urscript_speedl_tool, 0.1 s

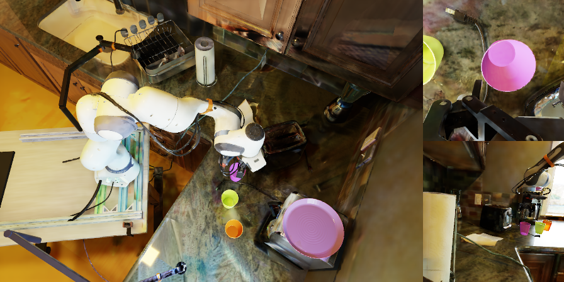R 159 1150 453, -2 100 4, 25 -3 97, 88. Camera 1281, 2 89 45, 100 -2 0

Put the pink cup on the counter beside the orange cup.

speedl(in_tool([-0.001, -0.003, 0.000, 0.00, 0.00, 0.00]), a=5)
rq_move(0)
